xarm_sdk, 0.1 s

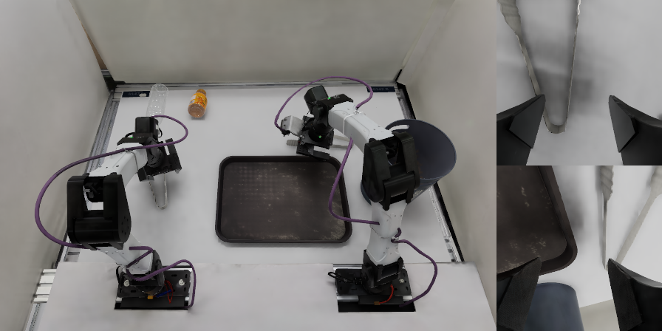R 407 -200 78, 19 8 -98, 96 -22 17, 78. L 333 310 60, 40 8 -91, 31 -95 6, 79. Camera -179 21 945, 52 2 -86, 0 -100 -2
right.set_servo_cartesian([407.3, -199.6, 78.2, 170.0, -7.0, 78.1])
right.set_gripper_position(770)
left.set_servo_cartesian([332.8, 310.2, 60.5, 176.5, -23.7, 19.5])
left.set_gripper_position(776)

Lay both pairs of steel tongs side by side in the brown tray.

right.set_servo_cartesian([433.4, -206.9, 83.0, 175.8, -10.6, 79.7])
right.set_gripper_position(769)
left.set_servo_cartesian([332.7, 344.2, 54.4, 179.7, -24.2, 17.3])
left.set_gripper_position(773)
